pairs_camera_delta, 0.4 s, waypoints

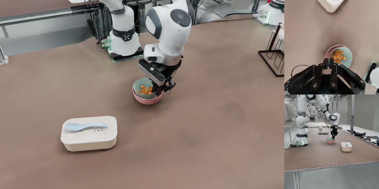R 60 -15 1087, -16 62 77, -70 -62 36, 3. Camera 791, 0 -75 -66

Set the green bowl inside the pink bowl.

position x=+1 y=+6 z=+1 rotation rx=-0.3 ry=+0.3 rz=-0.2 grip=-3
